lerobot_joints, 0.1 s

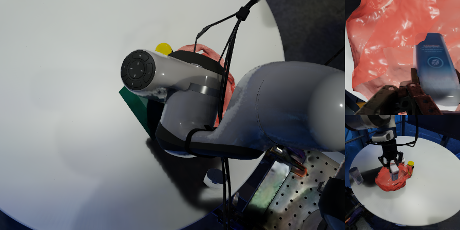R joints -9 13 3 -135 -28 135 129, 465 -109 99, -15 -34 -93, 93 -38 -1, 40. Camera 314 199 1184, 14 -21 -97, -83 -56 0
{"j1.pos": -8.9, "j2.pos": 12.9, "j3.pos": 3.4, "j4.pos": -134.9, "j5.pos": -28.3, "j6.pos": 135.4, "j7.pos": 129.5, "grip.pos": 45}

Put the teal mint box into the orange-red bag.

{"j1.pos": -7.4, "j2.pos": 16.5, "j3.pos": 2.9, "j4.pos": -132.9, "j5.pos": -31.8, "j6.pos": 134.8, "j7.pos": 134.7, "grip.pos": 0}
